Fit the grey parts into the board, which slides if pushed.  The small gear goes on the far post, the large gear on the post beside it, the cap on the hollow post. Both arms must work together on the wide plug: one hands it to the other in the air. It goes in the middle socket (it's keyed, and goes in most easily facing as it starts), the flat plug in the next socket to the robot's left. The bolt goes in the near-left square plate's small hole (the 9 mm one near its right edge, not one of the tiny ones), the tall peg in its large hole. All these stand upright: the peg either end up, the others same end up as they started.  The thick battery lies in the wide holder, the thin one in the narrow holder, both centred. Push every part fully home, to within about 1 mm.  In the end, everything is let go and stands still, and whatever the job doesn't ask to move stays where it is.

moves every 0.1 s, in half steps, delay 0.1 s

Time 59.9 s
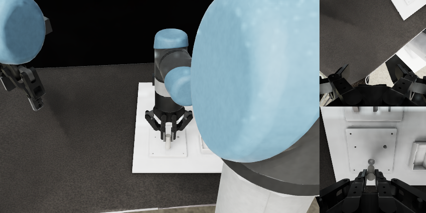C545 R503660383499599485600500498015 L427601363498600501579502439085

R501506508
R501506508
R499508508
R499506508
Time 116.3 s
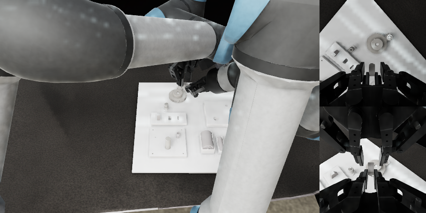C545 R522652427449568553571499570011 L517648432500600501571499570031

L500510500
L498510498
L498510498
L498510500
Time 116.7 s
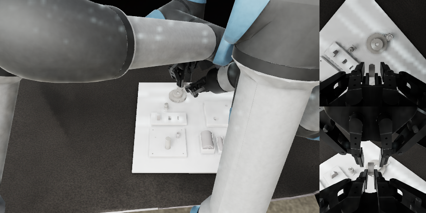C545 R522652427449568553571499570011 L517649432500600501571499570031

L500506500
L498506500
L498506500
L498508500
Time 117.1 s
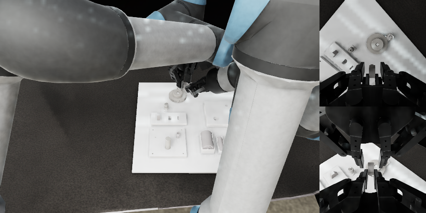C545 R522652427449568553571499570011 L517650432500600501571499570031

L498506500
L498504500
hold
L498502500
L498500500500500500469
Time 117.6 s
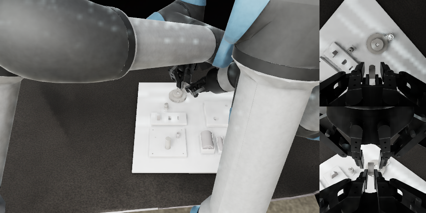C545 R522652427449568553571499570011 L517651432500600501571499570031

L498500500500500500469
L500500500500500500470
L500500500500500500485
L500500500500500500489
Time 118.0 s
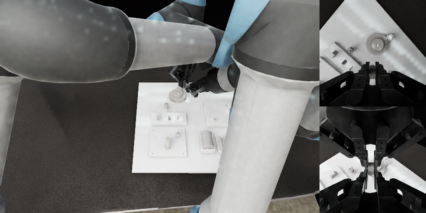C545 R522652427449568553571499570011 L517651432500600501571499570011

L500500500500500500489
L500500500500500500489
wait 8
R500500500500500500515
R502500500500500500515
R502500500500500500515
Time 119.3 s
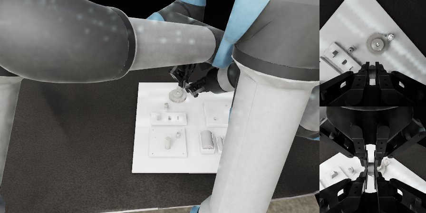C545 R522652427449568553571499570011 L517651432500600501571499570011

R500498500500500500506
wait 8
R502500500
R508492495
R513482487
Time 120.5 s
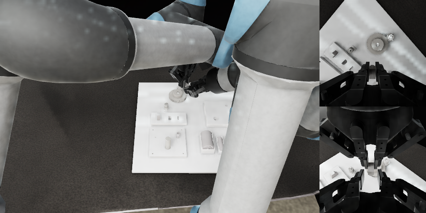C545 R522651427449568553571499570026 L517651432500600501571499570011

R513480485
R507490490
R502498496
hold
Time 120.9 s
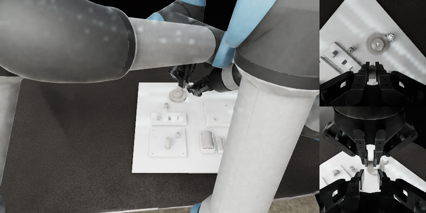C545 R524649425449568553571499570026 L517651432500600501571499570011

hold
R508500499
R527494494498500500500
R555486488496500498500
R578478478
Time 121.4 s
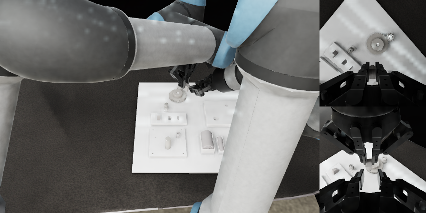C545 R527648425449568552571500570026 L517651432500600501571499570011

R595474469498498498500
R601468457
R602464450
R595462443
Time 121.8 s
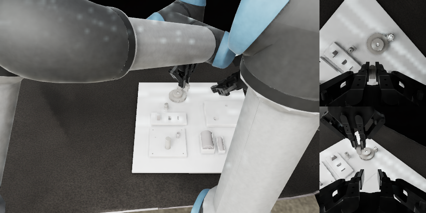C545 R544643419450570551571500571026 L517651432500600501571499570011

R583464440
R569466441502500502500
R554470448
R537478461504502502500
